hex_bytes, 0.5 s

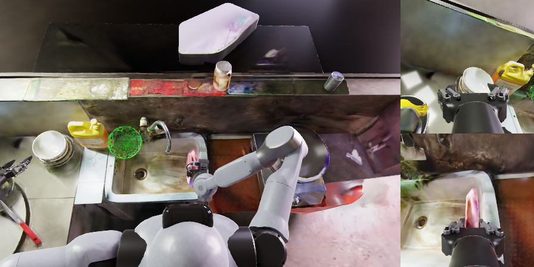R 23 1224 407, -14 84 53, 99 14 5, 32. L -705 1037 375, 10 54 83, 94 -32 9, 90. Camera 1240, 4 90 44, 100 -5 0

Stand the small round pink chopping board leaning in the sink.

803802803800800800FFF800800800800800800000
